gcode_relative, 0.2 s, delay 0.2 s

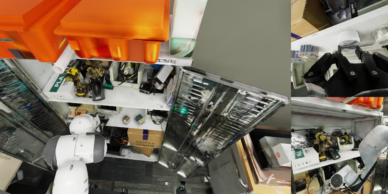R 696 194 46, 63 -28 -72, 41 91 1, 42. Camera 153 -236 1122, 61 10 -79, 17 -99 0

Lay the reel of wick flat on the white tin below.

G91 G1 X0.0 Y0.4 Z-0.4 A0.0 B0.0 C0.0 S53.8
